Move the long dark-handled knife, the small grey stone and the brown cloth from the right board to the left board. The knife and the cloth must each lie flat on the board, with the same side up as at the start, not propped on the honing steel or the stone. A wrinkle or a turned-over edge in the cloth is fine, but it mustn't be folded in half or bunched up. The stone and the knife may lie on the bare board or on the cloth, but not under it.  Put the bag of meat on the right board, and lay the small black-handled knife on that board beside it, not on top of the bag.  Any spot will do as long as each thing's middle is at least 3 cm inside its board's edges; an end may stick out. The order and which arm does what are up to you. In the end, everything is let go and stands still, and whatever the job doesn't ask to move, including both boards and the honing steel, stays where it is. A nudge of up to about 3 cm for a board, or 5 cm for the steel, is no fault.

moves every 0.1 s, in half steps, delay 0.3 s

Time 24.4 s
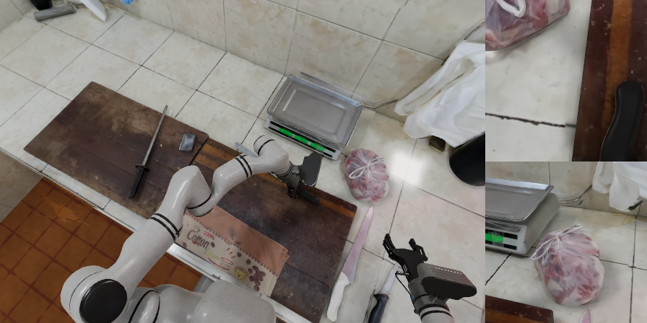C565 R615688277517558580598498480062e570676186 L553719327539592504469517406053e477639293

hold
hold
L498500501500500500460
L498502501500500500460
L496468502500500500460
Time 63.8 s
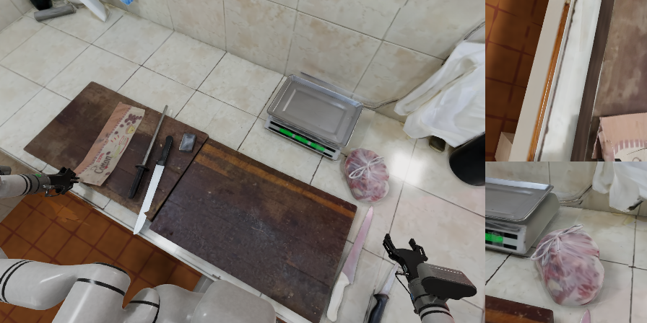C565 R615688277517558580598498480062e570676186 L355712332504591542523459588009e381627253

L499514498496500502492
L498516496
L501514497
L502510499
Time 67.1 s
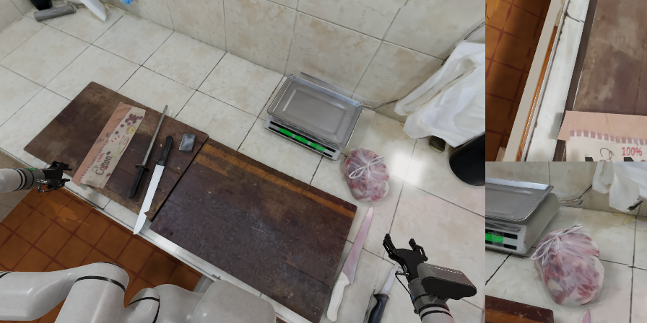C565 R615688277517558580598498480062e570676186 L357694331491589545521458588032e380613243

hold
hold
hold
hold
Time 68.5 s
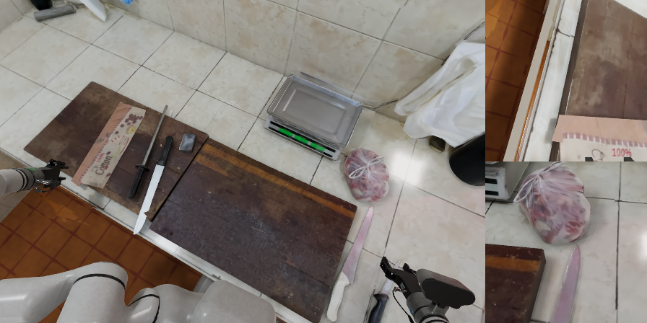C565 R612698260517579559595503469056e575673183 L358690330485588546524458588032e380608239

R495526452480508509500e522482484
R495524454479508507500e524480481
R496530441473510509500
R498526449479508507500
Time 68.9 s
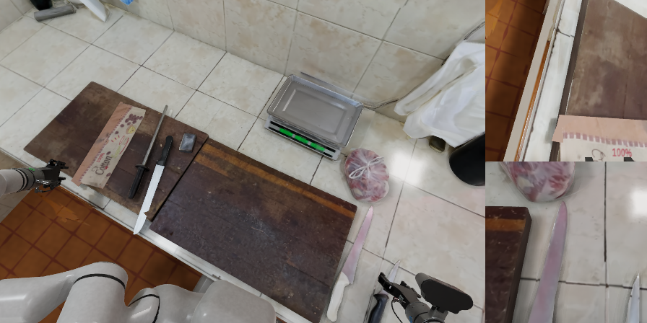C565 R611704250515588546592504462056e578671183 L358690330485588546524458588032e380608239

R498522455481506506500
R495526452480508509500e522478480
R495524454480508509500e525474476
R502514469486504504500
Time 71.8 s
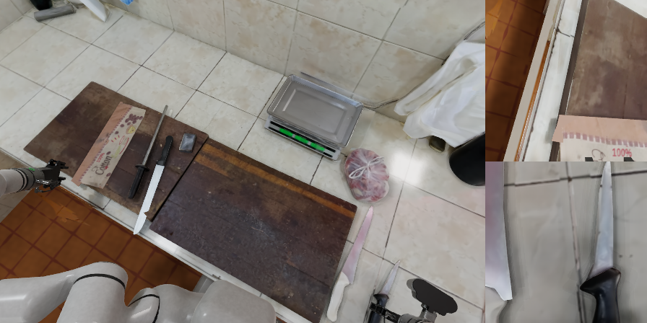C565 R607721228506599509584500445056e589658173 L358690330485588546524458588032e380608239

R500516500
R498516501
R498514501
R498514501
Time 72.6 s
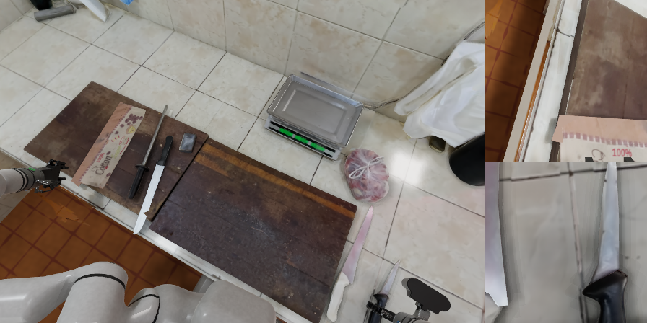C565 R607727228506599509584500445056e588660173 L358690330485588546524458588032e380608239

R499512498
R499512498
R500512500
R498512501
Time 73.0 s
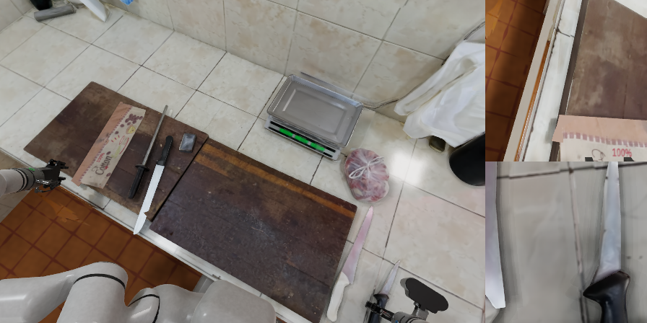C565 R607728228506599509584500445056e587661172 L358690330485588546524458588032e380608239

R500500500
hold
R500498500
R500496500
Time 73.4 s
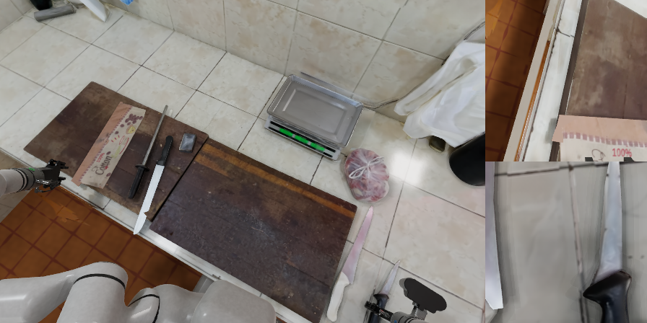C565 R607729228506599509584500445056e587661172 L358690330485588546524458588032e380608239

hold
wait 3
R500500500500500500460
R500500500500500500460
R500500500500500500460
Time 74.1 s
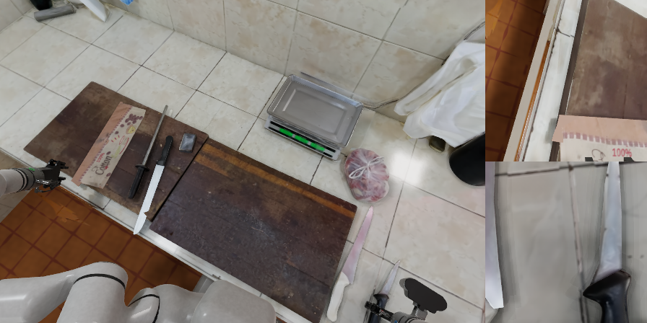C565 R607729228505599509584500445056e587661172 L358690330485588546524458588032e380608239

R500500500500500500467
R500500500500500500467
R500500500500500500467
R500478500
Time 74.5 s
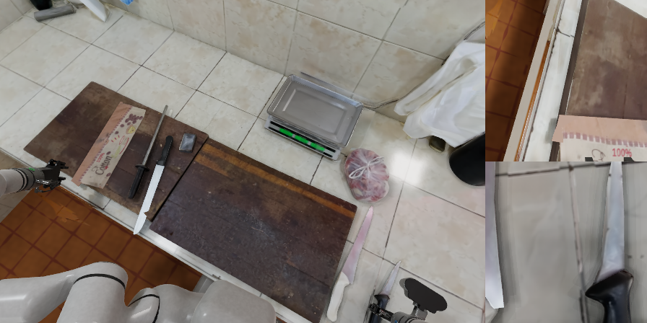C565 R607729228505599509584501445034e587661172 L358690330485588546524458588032e380608239

R500454500
R494436507
R485430511
R476434519
R471440523
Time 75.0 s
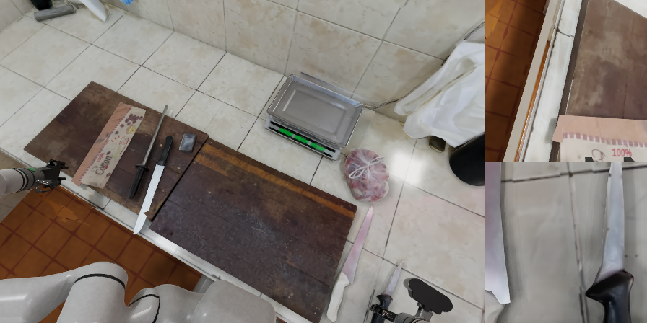C565 R607723228505599509583501445034e589659174 L358690330485588546524458588032e380608239

R480466515e523472514
R496488506e515478496
R506498498
hold
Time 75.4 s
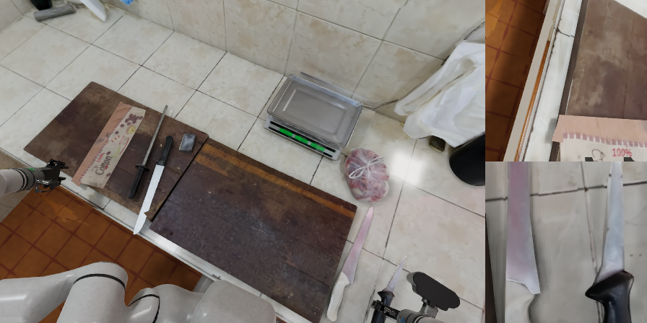C565 R602711231505599509583501445034e593655179 L358690330485588546524458588032e380608239

hold
hold
hold
hold
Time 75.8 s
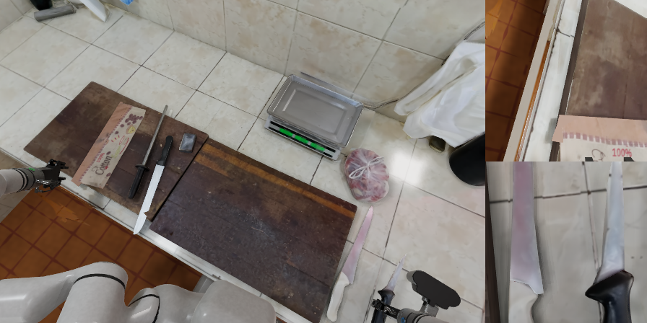C565 R602710232506599509584500445034e595653179 L358690330485588546524458588032e380608239

R474502516
R449500533500502500490
R459498531
R461498530e515482524
R451500532499504498490e519478533
R451496538
R450496541
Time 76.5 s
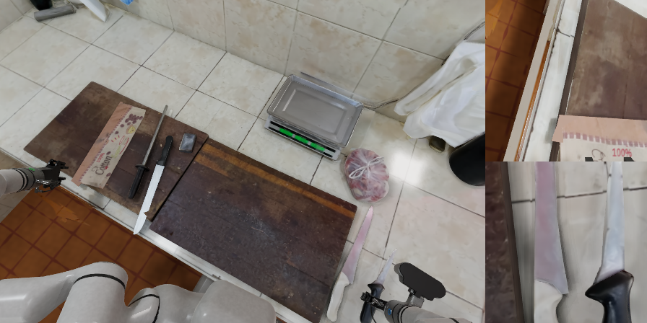C565 R594711236505599509583501444034e595654185 L358690330485588546524458588032e380608239

R441498541502500499490e502492560
R445498539e506482554
R449494539502500499490
R445496543
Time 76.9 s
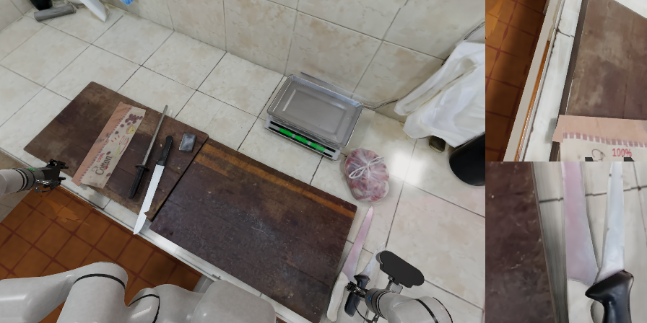C565 R584711243506599508581500442034e596652193 L358690330485588546524458588032e380608239

R445498539
R445504539501500502490e492482558
R448510536e492476553
R455508537502500499490
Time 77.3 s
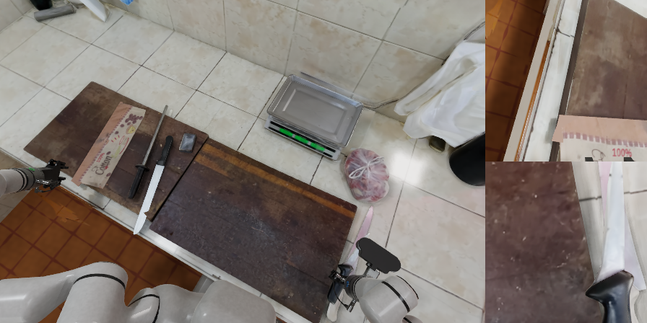C565 R573710250506599509581500441034e595651205 L358690330485588546524458588032e380608239

R471504523
R480514513
R489522509e501492506
R488524507e504490505
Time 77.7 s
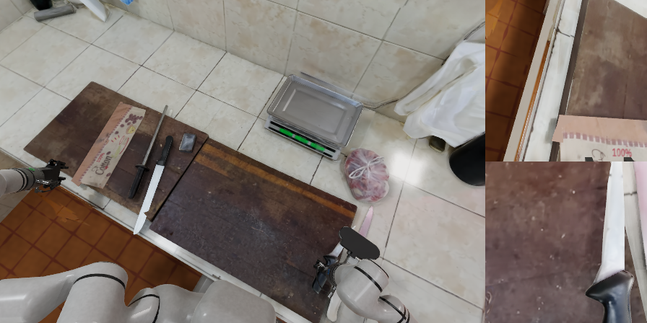C565 R564712256506599509580500440034e593649215 L358690330485588546524458588032e380608239

R493516509
R494514507
R492512508
R493512505
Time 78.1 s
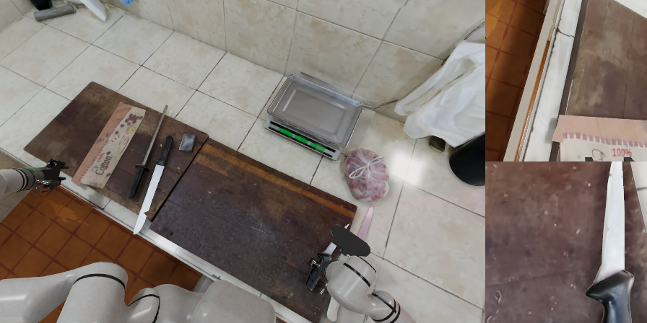C565 R561716258506599509580500440034e592649216 L358690330485588546524458588032e380608239

R493512505
R493512503
R494508502
R496504502
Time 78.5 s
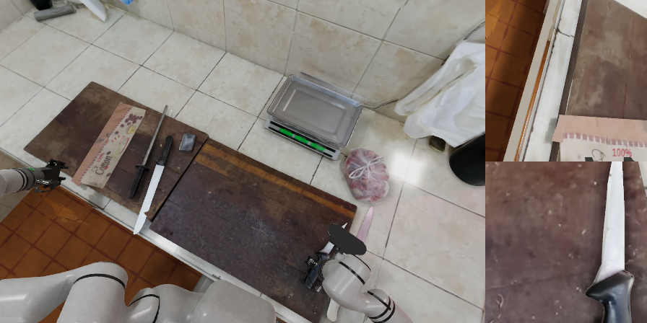C565 R560719259506599509580500440034e591650217 L358690330485588546524458588032e380608239

hold
hold
hold
R501500502500500500517
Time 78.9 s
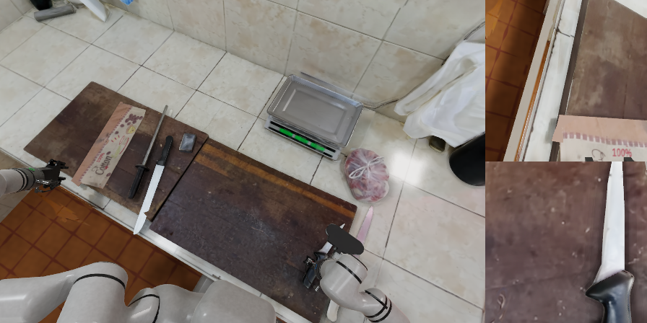C565 R560720259506599509580500440034e591651217 L358690330485588546524458588032e380608239

R500500500500500500517
R500500500500500500515
hold
hold
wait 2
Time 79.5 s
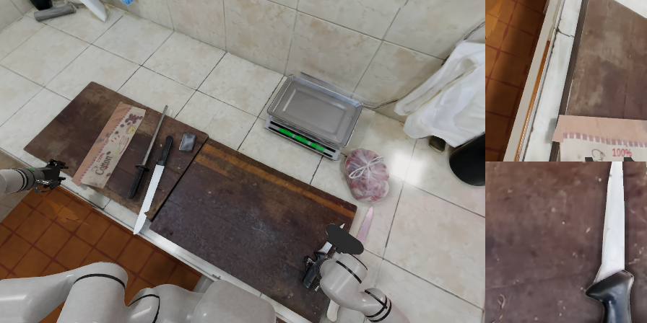C565 R560720259506599509580500440049e591650217 L358690330485588546524458588032e380608239

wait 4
R500468500
R500436500
R514422522505498496500
R524426542509498492500
R533452557513500490500
R538478562515500489500e512460512
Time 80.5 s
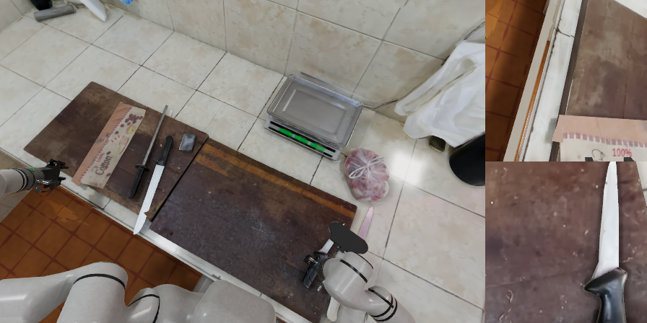C565 R560712260506599509580501440049e591647220 L358690330485588546524458588032e380608239

R535490557513500490500e509468507
R536490559513498490500
R536492563513498490500
R533494557511500491500
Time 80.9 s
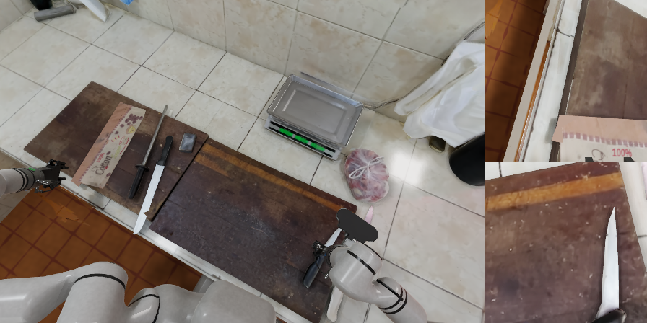C565 R566704271512598518580501440049e592640224 L358690330485588546524458588032e380608239

R533492557513500490500
R535492561513500490500
R531494556511498491500
R532494558513498490500
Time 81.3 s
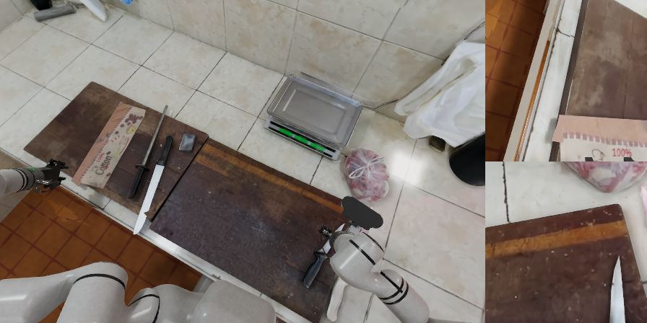C565 R573703283518595526580501441049e593637225 L358690330485588546524458588032e380608239

R533494562513498490500
R531494556511500491500
R529494557511500491500e489510509
R531494561513498490500e488514507
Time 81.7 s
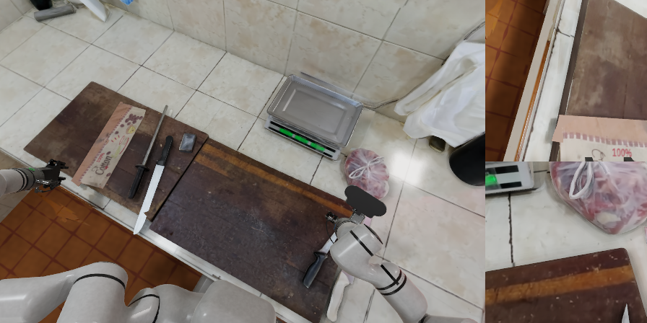C565 R579702295525590535581500441049e592637227 L358690330485588546524458588032e380608239

R526494556514498492500
R529494557514498492500
R529494557511498491500
R527494552509500492500
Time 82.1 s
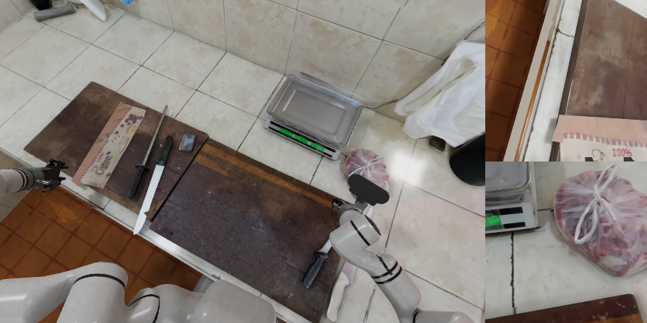C565 R586700307531585543581500442049e590638228 L358690330485588546524458588032e380608239

R514496533507500495500
R512498528507498495500
R514498527507498495500
R513496525505498496500
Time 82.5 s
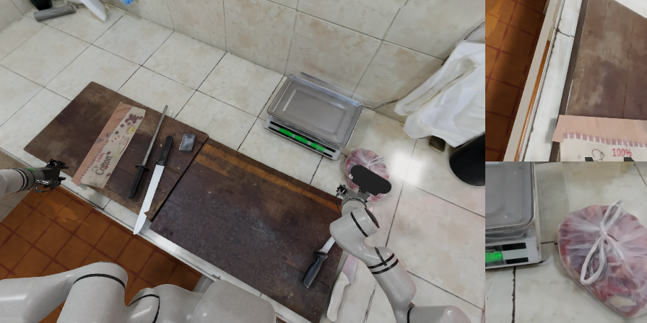C565 R592699317535580549581500442049e588638230 L358690330485588546524458588032e380608239

R509496520503500497500
R507498517504500498500
R504498515504498498500
R507500512
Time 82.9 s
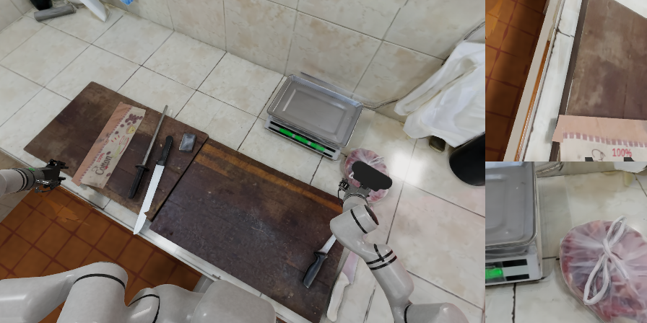C565 R595699322537577552582500442049e587639231 L358690330485588546524458588032e380608239

R507500510501500497500
R506498513503500497500
R503498512
R501500506
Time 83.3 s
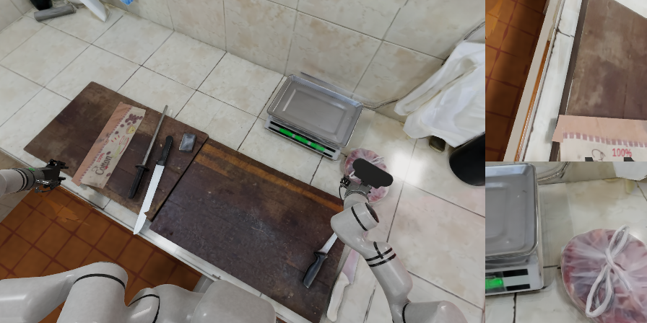C565 R596699324538575554582500443049e587639232 L358690330485588546524458588032e380608239

hold
hold
hold
hold
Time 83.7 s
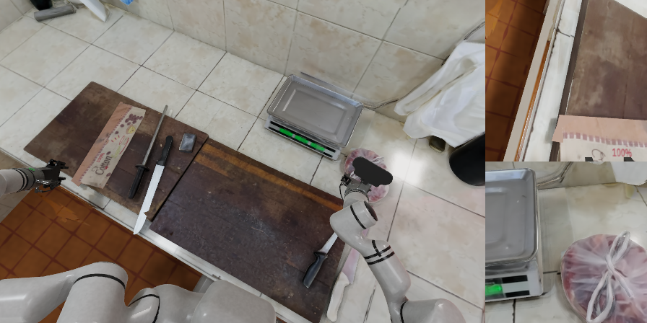C565 R597699326539574555582500442049e586639232 L358690330485588546524458588032e380608239

R501502522502496499460
R502506540502492499460
R502510549502490499463
R500510550502490499482
R500510550503490501500
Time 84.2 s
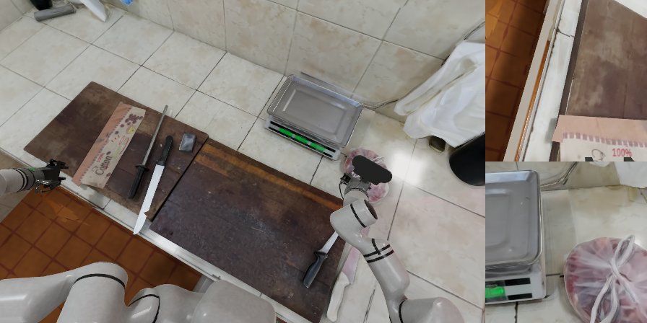C565 R597699329538574556583500444027e585639233 L358690330485588546524458588032e380608239

R498510551503492501500
R500516546504492500500
R497520543504492500500
R498530525
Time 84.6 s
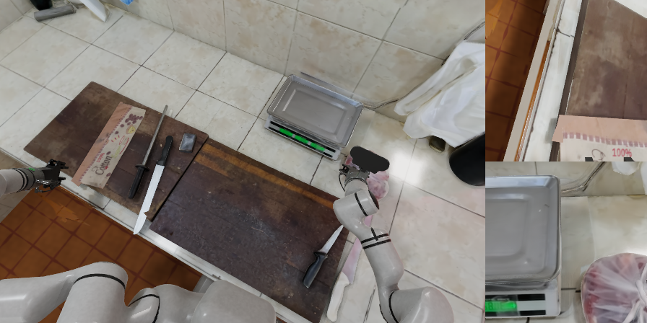C565 R598701339534573559587499450000e581638237 L358690330485588546524458588032e380608239

R495534513
R496536502
R501534497
R510520489498502501500
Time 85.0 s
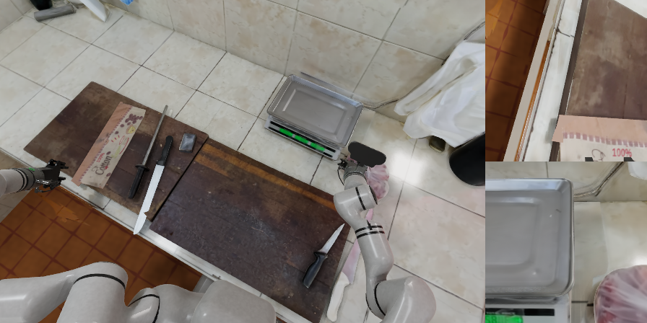C565 R599705346532571562589500454000e575639241 L358690330485588546524458588032e380608239

R516510482
R523502482500504500500
R526502480500506500500
R525502476499506498500
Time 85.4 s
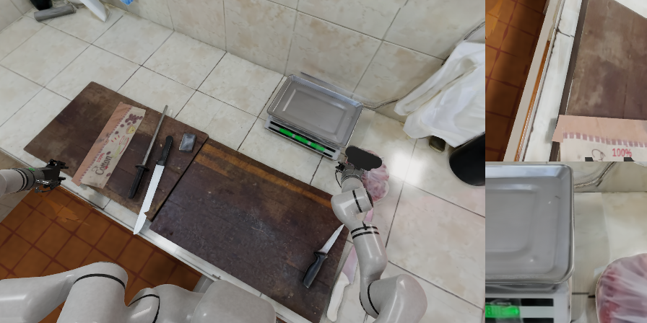C565 R599710345532572562589500454000e574641241 L358690330485588546524458588032e380608239

R524500474499506498500
R525502467497506499500
R532504458497508499500
R536506456497510499500
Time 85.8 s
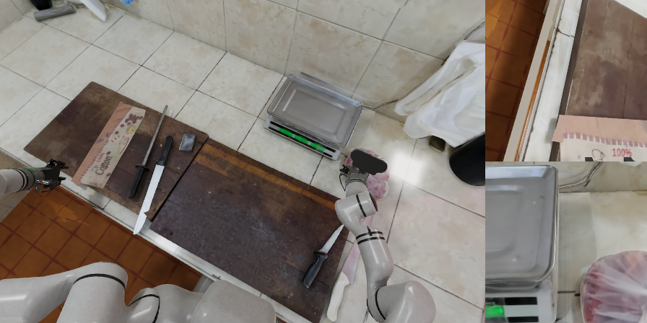C565 R602710342534571562587501451000e577642238 L358690330485588546524458588032e380608239

R538506457497510499500
R528478468496508500500e519502483
R517450478496508500500e515486494
R516452482498506501500
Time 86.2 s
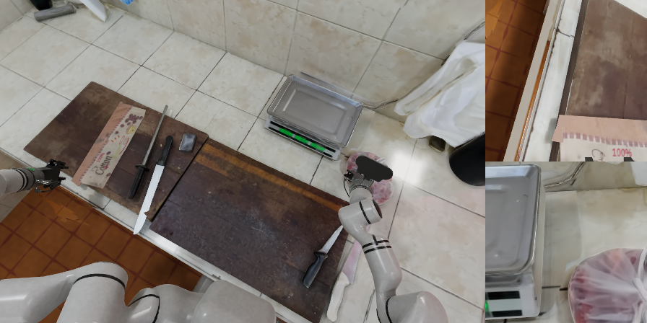C565 R605710336536571560586501448000e582643234 L358690330485588546524458588032e380608239

R518470481
R524486479498504501500
R520490481
R513492486
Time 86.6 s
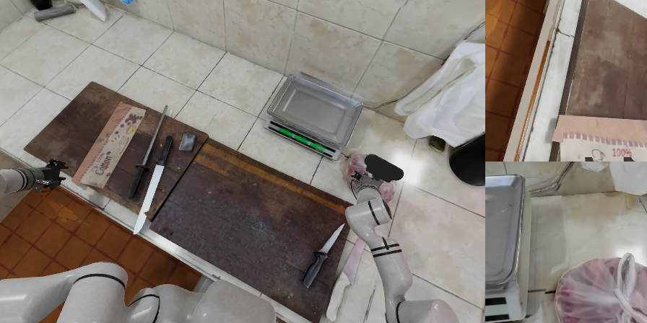C565 R609703332538573557584500445000e585641232 L358690330485588546524458588032e380608239

R514494487499502503500
R512494488
R512492488
R510494489
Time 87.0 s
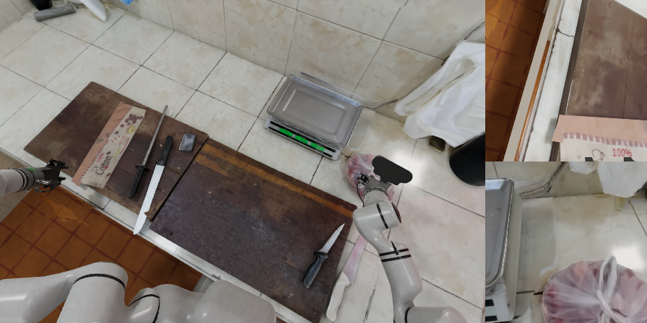C565 R612701329538573556583500444000e588640229 L358690330485588546524458588032e380608239

R509496490
R506498493
R503500497
hold
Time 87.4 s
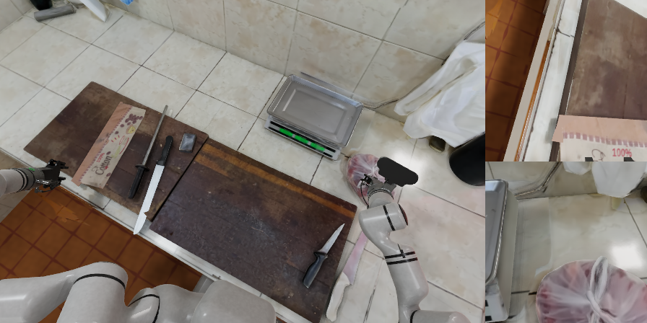C565 R613700327538574556583500444000e589639228 L358690330485588546524458588032e380608239

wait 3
R514500518507502495540
R526500539517502488540
R529502557523502482540
R529506562524500481522
